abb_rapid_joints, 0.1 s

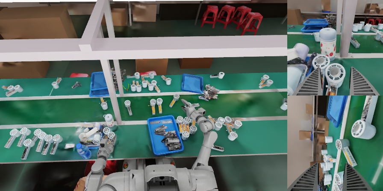R joints -65 -8 28 -106 117 -40 -54, 663 -301 153, 88 29 -38, -36 -12 -93, 64. L joints 130 19 -29 -150 -36 32 1, 398 331 81, 88 -5 -47, -4 -100 4, 75. Camera -121 78 1242, 63 -2 -78, -2 -100 1
T_ROB_R: MoveAbsJ [-65.2,-8.0,28.0,-106.4,116.9,-39.7,-54.1], vmax, fine, tool0;
T_ROB_R: g_MoveTo 64.1;
T_ROB_L: MoveAbsJ [129.7,19.3,-28.7,-150.1,-36.5,31.9,0.7], vmax, fine, tool0;
T_ROB_L: g_MoveTo 75.2;

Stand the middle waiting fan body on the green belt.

T_ROB_R: g_MoveTo 65.4;
T_ROB_L: MoveAbsJ [128.0,20.0,-26.9,-147.9,-35.2,31.1,0.9], vmax, fine, tool0;
T_ROB_L: g_MoveTo 76.5;
